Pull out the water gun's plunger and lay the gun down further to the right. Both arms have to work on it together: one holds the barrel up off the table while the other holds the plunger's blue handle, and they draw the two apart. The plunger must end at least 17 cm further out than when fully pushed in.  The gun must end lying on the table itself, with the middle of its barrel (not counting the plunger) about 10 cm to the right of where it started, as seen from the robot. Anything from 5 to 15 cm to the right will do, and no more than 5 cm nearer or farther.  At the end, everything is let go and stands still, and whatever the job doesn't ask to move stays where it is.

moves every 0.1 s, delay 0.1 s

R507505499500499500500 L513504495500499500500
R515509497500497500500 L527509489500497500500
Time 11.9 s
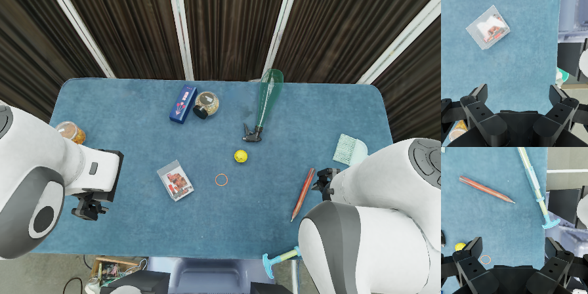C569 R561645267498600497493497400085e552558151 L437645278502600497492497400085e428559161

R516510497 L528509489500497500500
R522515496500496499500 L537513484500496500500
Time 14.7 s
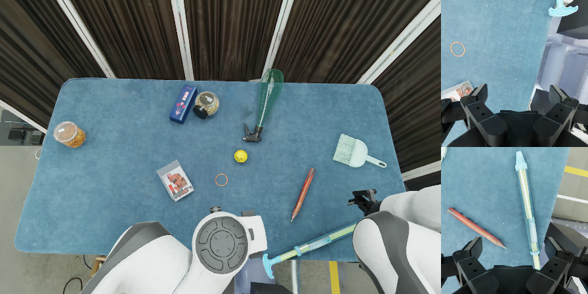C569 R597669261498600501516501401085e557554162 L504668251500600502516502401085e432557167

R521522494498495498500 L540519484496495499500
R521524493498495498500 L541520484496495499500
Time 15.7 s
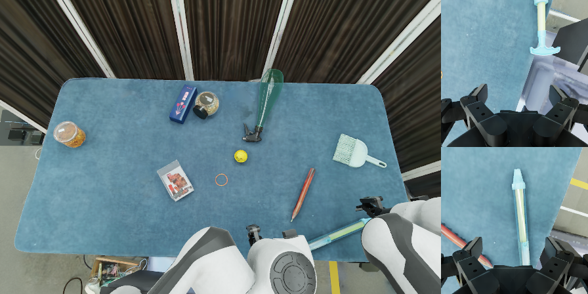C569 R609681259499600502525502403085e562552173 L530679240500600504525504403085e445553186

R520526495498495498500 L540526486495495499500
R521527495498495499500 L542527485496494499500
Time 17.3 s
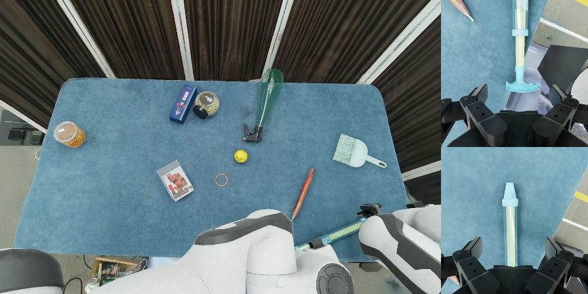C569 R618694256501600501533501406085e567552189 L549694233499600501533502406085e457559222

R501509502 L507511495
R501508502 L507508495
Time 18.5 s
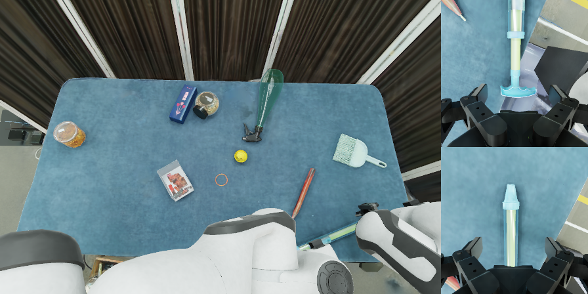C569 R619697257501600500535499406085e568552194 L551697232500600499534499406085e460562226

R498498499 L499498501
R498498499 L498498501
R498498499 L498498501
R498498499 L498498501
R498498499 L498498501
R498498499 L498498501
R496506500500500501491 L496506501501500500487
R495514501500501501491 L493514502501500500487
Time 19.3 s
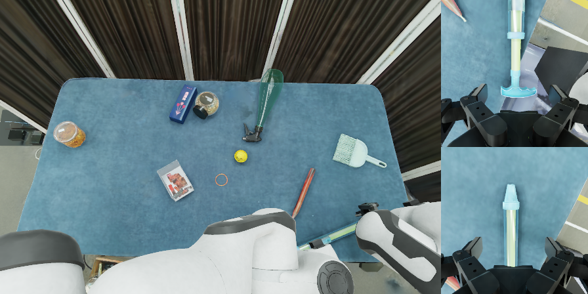C569 R619697257501600500535500406084e568552194 L551697232500600499534499406085e460562226

R494524502500500501483 L492524502501500500478
R495533501499500500491 L492533499500500500490
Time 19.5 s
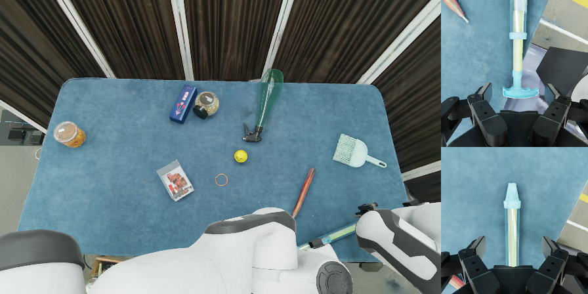C569 R618698258499600501534501406075e568552194 L551698233500600501534501406072e460562227

R498539500498500499487 L494538496498500500486
R501542498497500498495 L497539493497500500495
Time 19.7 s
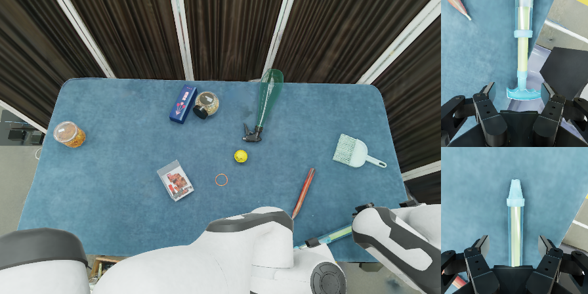C569 R616700258498600503534503406067e568553198 L549701235500600503534503406063e461563227

R502538498497499497494 L500535493496499500493
R503534499496499497500 L501531494497499500500
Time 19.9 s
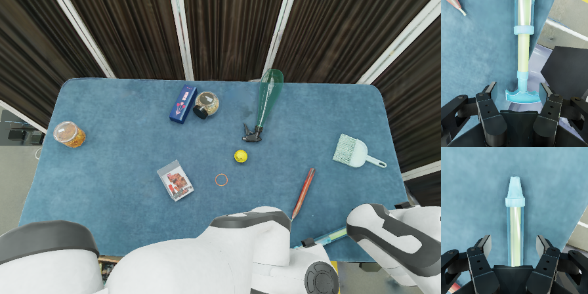C569 R616705258498600503533503406062e568554204 L548706234500600503533502406058e463565230

R503526500497499498495 L503524495497499500494
R504520501 L504518497
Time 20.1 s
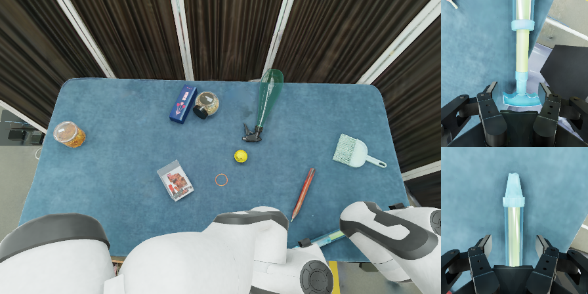C569 R615709257499600502534502406060e569556209 L548710233500600501534502406056e465567231

R506514502498499499490 L505513498498499500490
R507511502498500499493 L506510499499499500493
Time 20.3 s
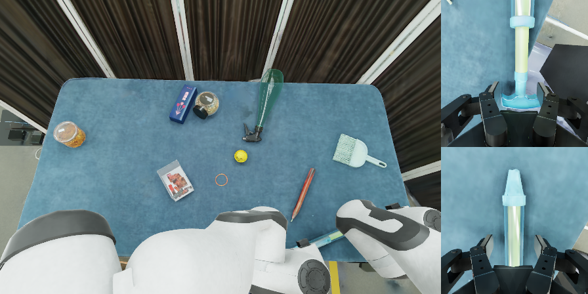C569 R615711257499600501534501406056e569556212 L547712233499600501534501406052e466568232

R507509502499500499487 L506508499499500499486
R506508502499500499493 L505507498499500499492
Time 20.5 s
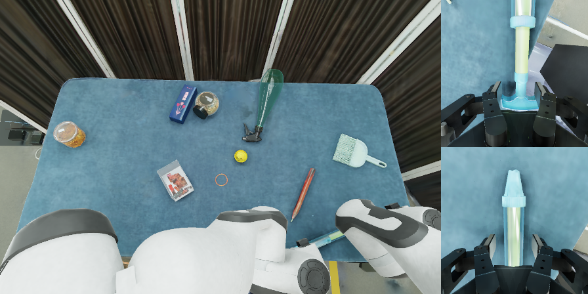C569 R615712257500600501534501406049e569557212 L548712233499600501534501406046e466568233

R505508501499500499494 L505507498499500500492
R505509501 L504507498
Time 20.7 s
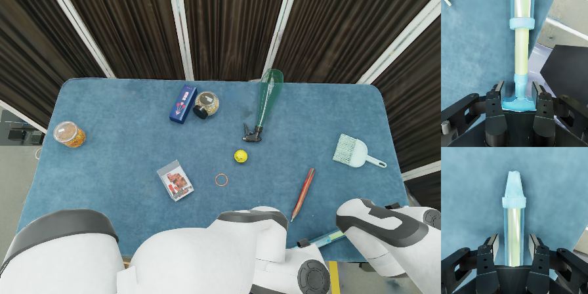C569 R616712258500600501534501406043e569557213 L548712233500600501534501406038e467568233

R504508501 L504506498
R504507500 L503505499
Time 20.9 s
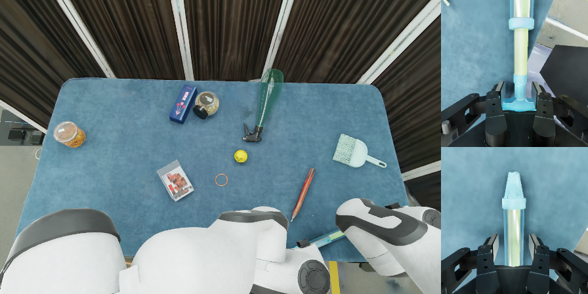C569 R616713258500600501534501406043e569557214 L548713233500600501534501406038e467569233

R502504500 L502503500
hold
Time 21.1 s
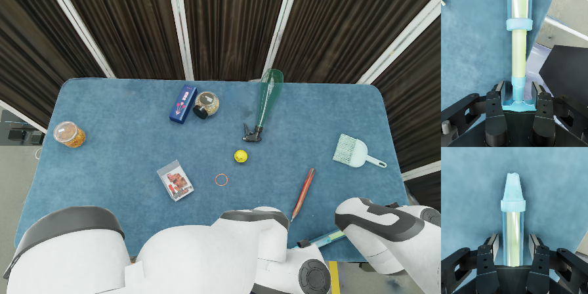C569 R617714257500600500534500406043e570558216 L549714233500600500534500406038e468569234

hold
R499497501 L499498501
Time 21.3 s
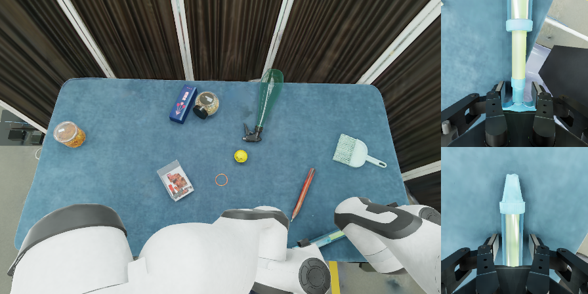C569 R617715257501600500534499406043e570559217 L549715233500600500534500406038e468570234

R499497501500500501493 L499498500500500500492
R499497500500500501493 L499498500500500500492
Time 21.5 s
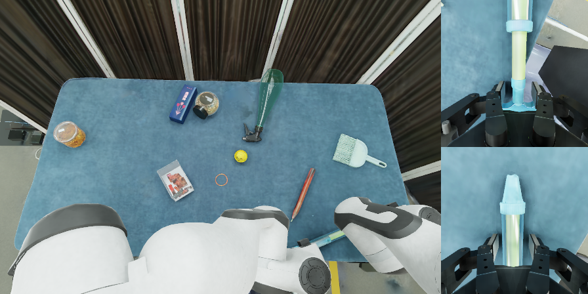C569 R617715258501600500534499406042e570559217 L549715233500600500534500406038e468570234

R499497500500500501494 L499498500500500500492
R498497499 L499498500
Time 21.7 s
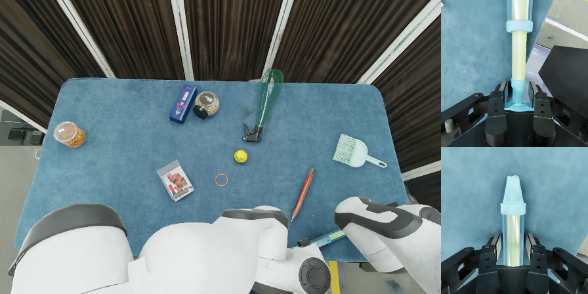C569 R617715258501600500534500406036e570559217 L549715233500600500534500406030e468570234

R498498499 L499498500
R498498499 L499498500
R498498499 L499498500
R498497500 L499498500
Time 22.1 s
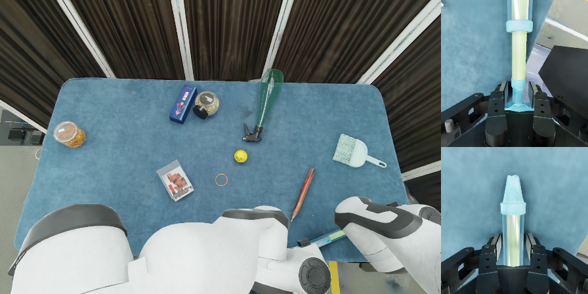C569 R617715258501600500534499406036e570559217 L549715233500600500534500406030e468570234

R499497500 L499498500
R500498500 L499498500
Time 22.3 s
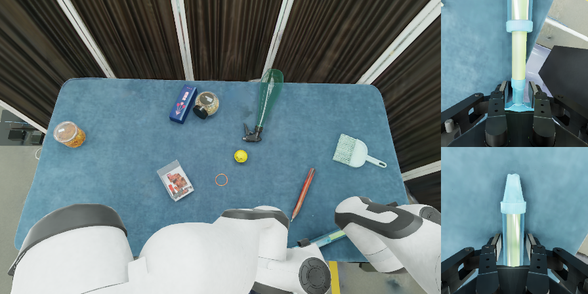C569 R617714258500600500534500406036e570559216 L549715233500600500534500406030e468570234

R500499499500500500464 L499498500500500500470
R500500499500500500464 L499498500500500500470
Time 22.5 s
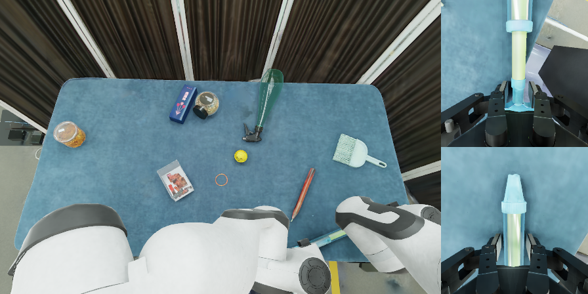C569 R617714258500600500534500406034e570558216 L549715233500600500534500406030e468570234

R500500499500500500467 L498498501500500500470
R499501499500500500474 L498499501500500500482
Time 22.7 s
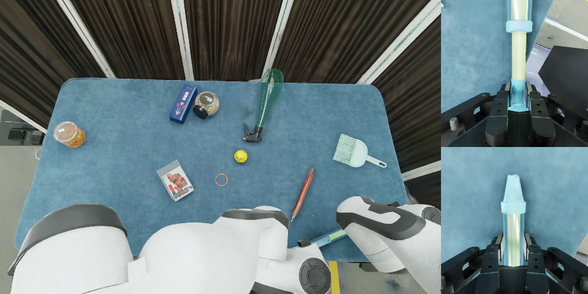C569 R617714258500600500534500406026e570558215 L549714233500600500534500406018e468570234

R499501499500500500474 L498499500500500500482
R499501499500500500474 L498499500500500500482
L498499500
L498499500
R499501499 L498499500
L498499500
R499499499 L498497501
R500497499 L498494501
R500490499 L499488501
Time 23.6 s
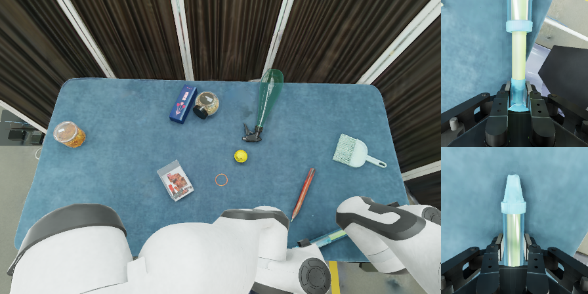C569 R617714258499600500534500406026e570558215 L549714232500600500534500406018e468570234

R500483500 L499482501
R501474500 L499474502
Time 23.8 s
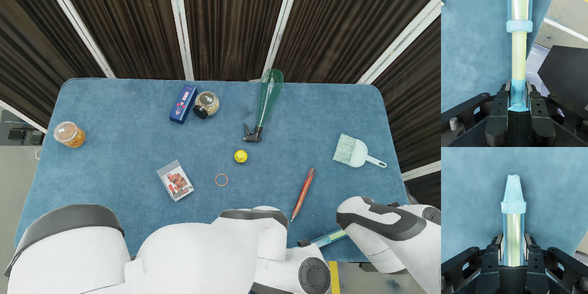C569 R617713258499600500534500406026e570558215 L549713232500600499534499406018e467569234

R500467501 L498468503
R498463501 L497464504
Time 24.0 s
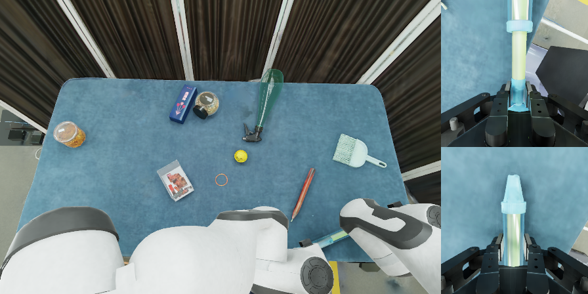C569 R617710257499600499535499406026e570556211 L550710232501600498534498406018e466568233

R497461501 L495463504
R496464501 L495466503
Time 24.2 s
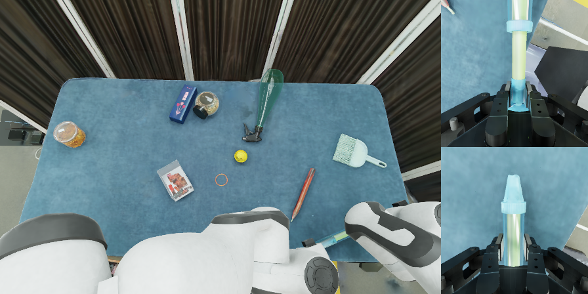C569 R618705257499600499535499406026e569555205 L550705232501600498534498406018e463565230

R496468501 L495469503
R497478500 L496480502
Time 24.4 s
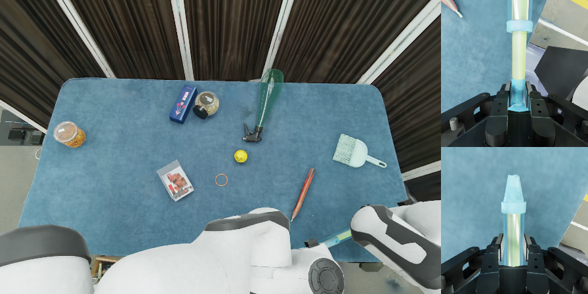C569 R617700258499600499535500406026e568553198 L550700232501600499535498406018e460562227

R498488499 L497489502
R500495498 L498496500
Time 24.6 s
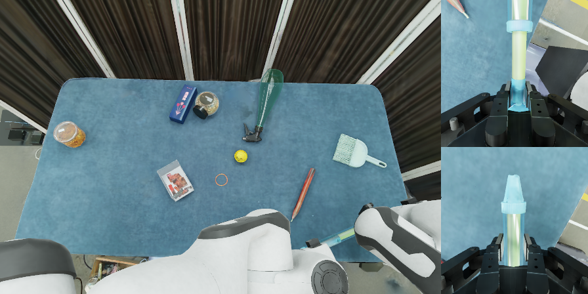C569 R617697258499600500535501406026e568552194 L549697233500600500535500406018e459561224

R501499497
R502499497
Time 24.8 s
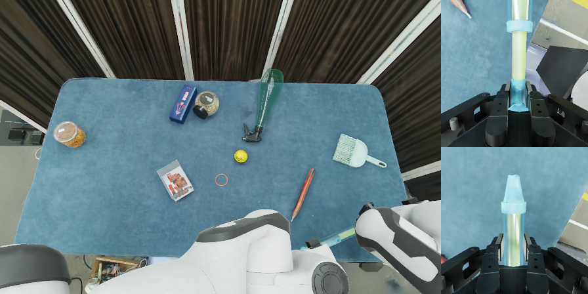C569 R616696258499600501535501406026e567552192 L549696233500600500535500406018e458560223

R502499497
R502499498
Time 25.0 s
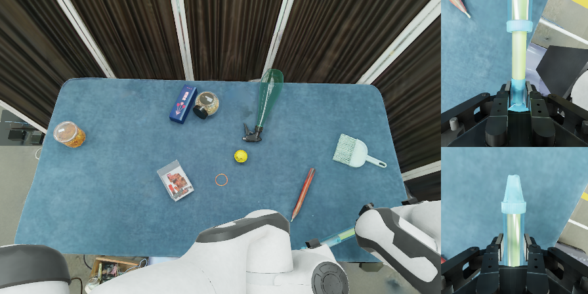C569 R616696258499600501535501406026e567552192 L549696233500600500534500406018e458560223

R502498499
R501498500
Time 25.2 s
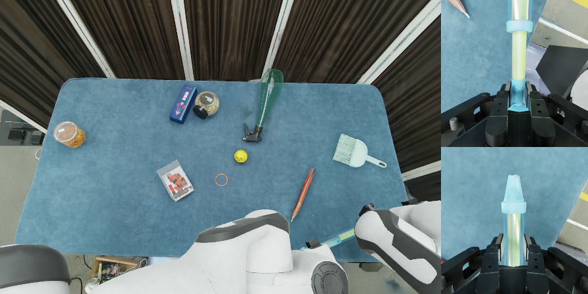C569 R616696258499600500534500406026e567552192 L549696233500600500534500406018e458560223

R501498501
R501498501
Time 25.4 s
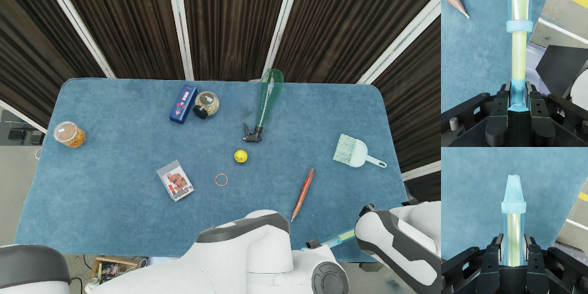C569 R617696257500600500534500406026e567552192 L549696232500600500534500406018e458560223

R501499502
R501499502
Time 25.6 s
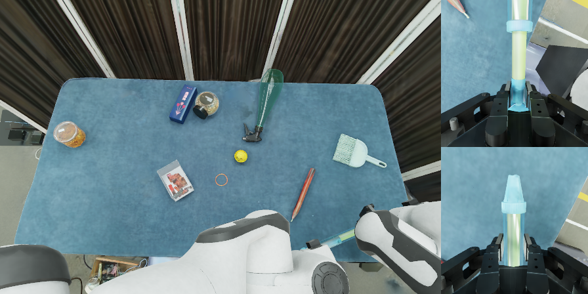C569 R617696257500600500534500406026e567552192 L549696232500600500534500406018e458560223

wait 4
R503499501500502499490 L496500504500501500490
R506499501500504499490 L492500506500503500490
R513499500500508500490 L482500513500508500490
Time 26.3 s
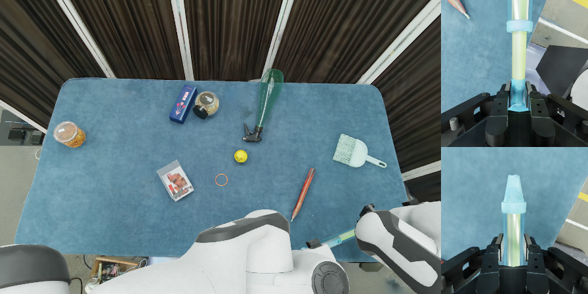C569 R617696257500600500533500406026e567552192 L549696233500600500533500406018e458560223

R520500499500512500490 L474500518500511500490
R528500499500515500490 L465500524500514500490
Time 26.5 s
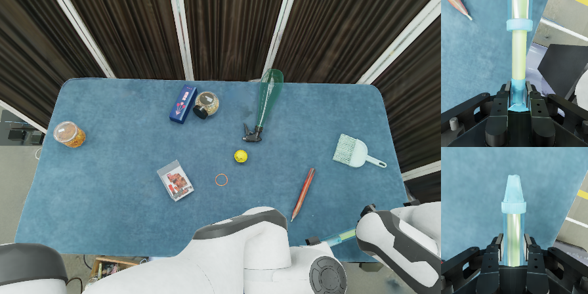C569 R617696257500600500530500404026e568552191 L548696235500600499529499404018e457560223

R533501499500516500490 L459501529501515500490
R529502500499512500490 L465502523501512500490
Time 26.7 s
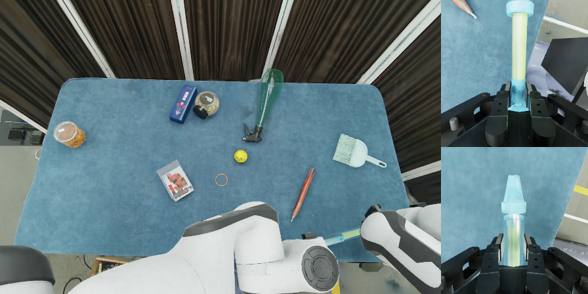C569 R620695257500600501522501403026e568552191 L544695239500600499522499402018e455559223

R532505499499511500490 L463504523502511500490
R535507498498511500490 L462504524501511499490
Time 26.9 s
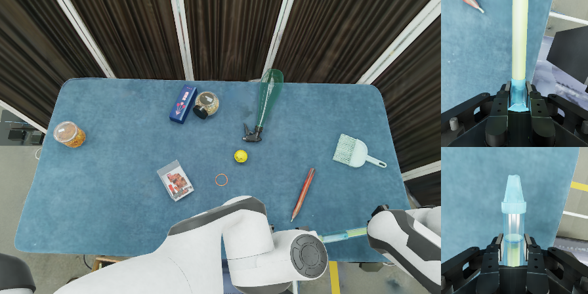C569 R624694257500600502515502401026e568552192 L539695243499600499515499401018e453558221

R529508498498508500490 L469504518501508499490
R532508499498506500490 L469504514502506499490
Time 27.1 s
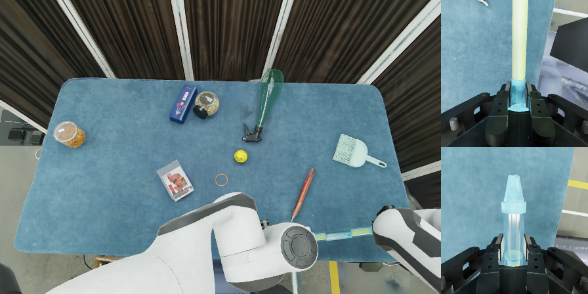C569 R627694256500600502510502401026e569552193 L535695247499600498509498400018e451557220

R534508500498504500490 L469503509502504499490
R535508500498502501490 L469502503502502499490
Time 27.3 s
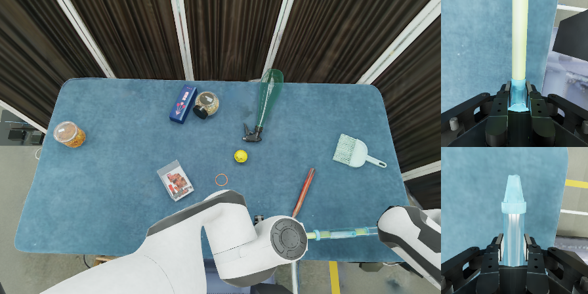C569 R630694256501600502507502400026e569553195 L531696249499600498506498400018e450556218

R537508501 L469501500503501499490
R532511502 L474504499504500499490
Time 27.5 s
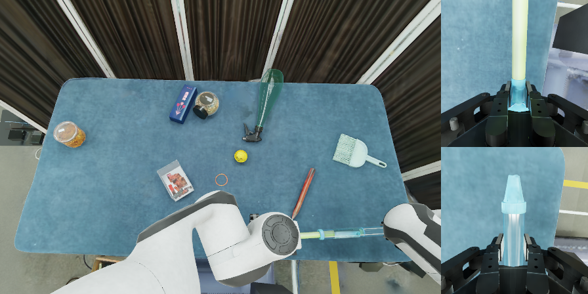C569 R634694256500600501506501400026e570553197 L528696250499600497505497400018e449555216

R526513502 L479506500504500499490
R518521502 L485514500504500499490
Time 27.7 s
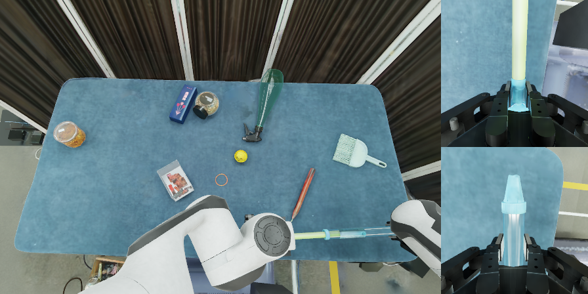C569 R638694256500600501506501400026e571554199 L525696249499600497505497400018e449554212

R513528501 L490520501
R510536501 L494528502
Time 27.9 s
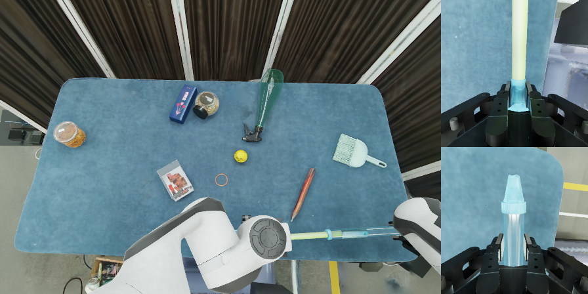C569 R639695256500600501505501400026e572554202 L523697249498600499505499400018e449554212

R510541502 L498534499
R510538501 L503532496498499497490
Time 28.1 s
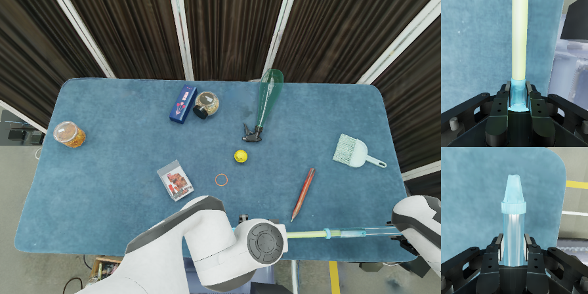C569 R639698256499600502504502400026e572555205 L520699251497600503504503400018e449555214

R511537500498499498490 L506532492496499496490
R511533499 L508528493496499496490
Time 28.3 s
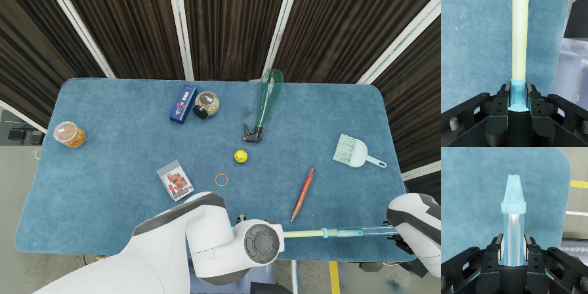C569 R639702256499600501504501400026e573557209 L519703251497600503504503400018e449556219

R511530500 L509524494497499497490
R511526501 L511521495498499497490
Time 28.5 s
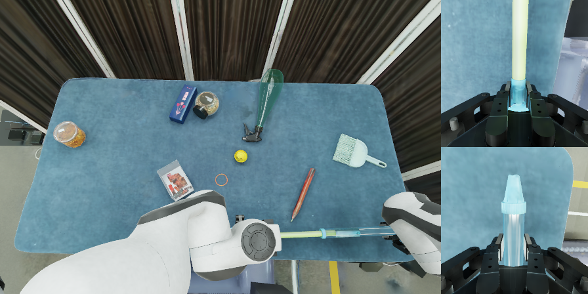C569 R639705256499600500504500400026e574558212 L519706251497600502504502400018e450557223

R511522502 L512517495498499497490
R511521502 L512516495498499497490
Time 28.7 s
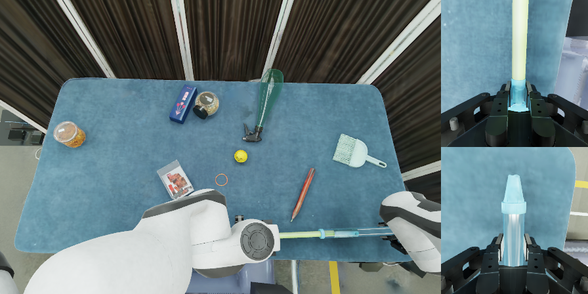C569 R639707256499600500504500400026e575559214 L519708251497600502504502400018e450558225

R510521502 L511516496498499497490
R510522501 L511517496498499497490
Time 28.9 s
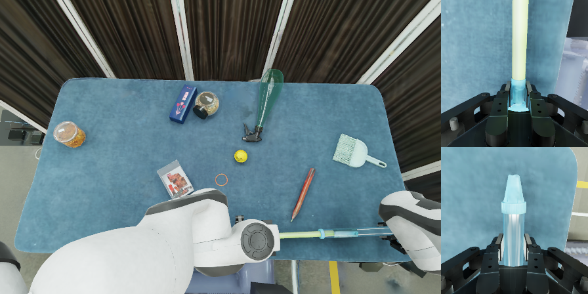C569 R639708256499600500504500400026e575560216 L519709250497600501504502400018e451559226

R510520501 L511516496498499497490
R510519501 L511515495498499496490
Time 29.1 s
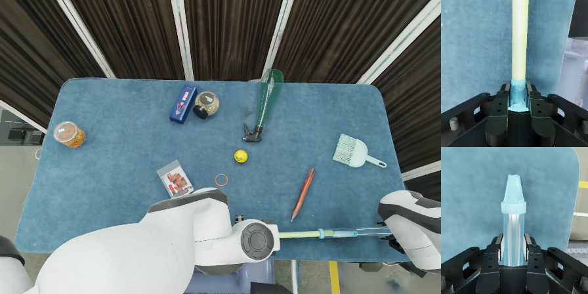C569 R639709256499600500504500400026e576560217 L519710251497600502504502400018e451559227

R510518501 L511514495498499496490
R509516501 L510512495498499497490
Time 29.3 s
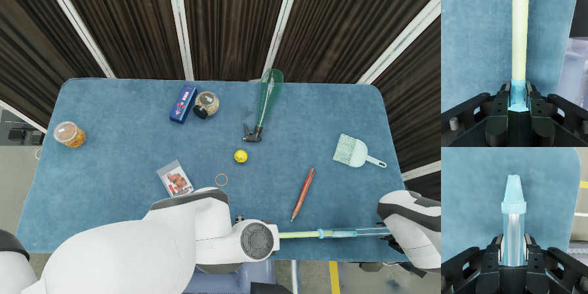C569 R639710256499600500504500400026e576560217 L519711251497600501504502400018e452560228

R509515501 L510510495498499497490
R509514501 L510509496499499497490
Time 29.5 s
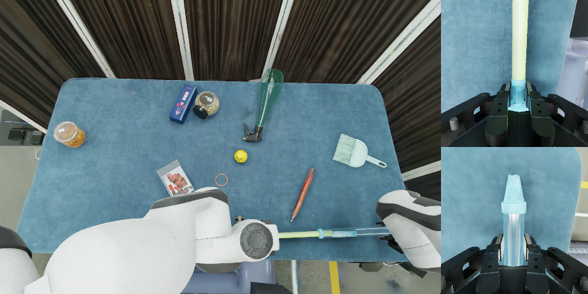C569 R639710256499600500504500400026e576561218 L519712250497600501504501400018e452560229

R509514501 L510509496499499497490
R509514501 L510509496499499497490
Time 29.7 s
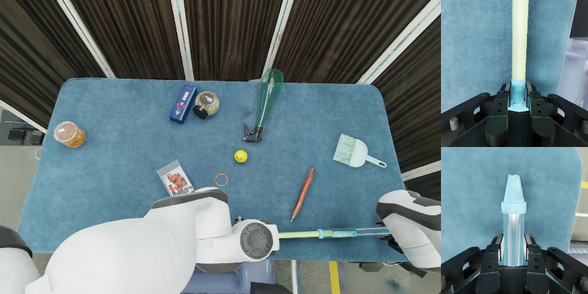C569 R639711256499600500504500400026e577561218 L519712251497600501504502400018e452560229

R508513500 L509508495498499497490
R506511499 L507506496
